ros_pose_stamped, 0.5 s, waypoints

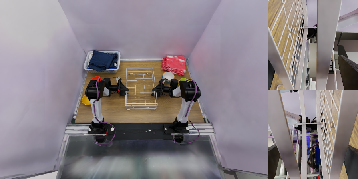R 306 -131 81, 13 99 -6, -3 -6 -100, 85. L 310 97 84, 4 -100 -5, -1 -5 100, 85. Camera -165 49 952, 49 -1 -87, -1 -100 1
right_pose: {position: {x: 0.3059, y: -0.1314, z: 0.0814}, orientation: {x: -0.726, y: 0.053, z: -0.037, w: 0.685}}
right_gripper: {position: 0.0851}
left_pose: {position: {x: 0.3098, y: 0.0971, z: 0.0840}, orientation: {x: 0.724, y: 0.010, z: 0.016, w: 0.689}}
left_gripper: {position: 0.0854}

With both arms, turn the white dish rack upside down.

right_pose: {position: {x: 0.3089, y: -0.1304, z: 0.0767}, orientation: {x: -0.725, y: 0.055, z: -0.031, w: 0.686}}
right_gripper: {position: 0.0854}
left_pose: {position: {x: 0.3067, y: 0.0940, z: 0.0745}, orientation: {x: 0.725, y: 0.016, z: 0.002, w: 0.688}}
